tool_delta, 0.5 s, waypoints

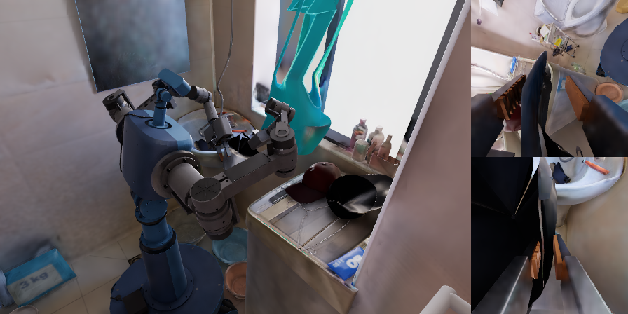R 87 700 1105, -40 79 47, 77 0 64, 12. L -43 659 968, 30 57 -76, -57 75 34, 41. Camera 1640, 0 56 83, 100 0 0

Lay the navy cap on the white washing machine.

R500500500500500501488 L501501478500500499499
